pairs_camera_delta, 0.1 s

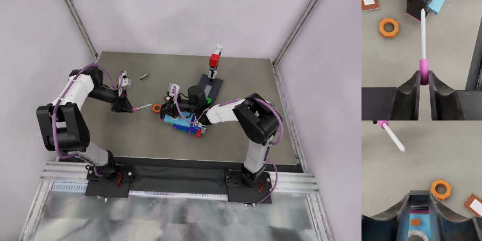R -83 -59 896, -94 -11 32, 26 -84 47, 26. L -225 -53 846, 79 23 57, 24 73 -64, 13. Camera 869, 2 -49 -87

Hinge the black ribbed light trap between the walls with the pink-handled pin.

R: position x=+3 y=+11 z=+16 rotation rx=-0.7 ry=+0.0 rz=+0.4 grip=-13 | L: rotation rx=+0.1 ry=+0.0 rz=+0.0 grip=-13
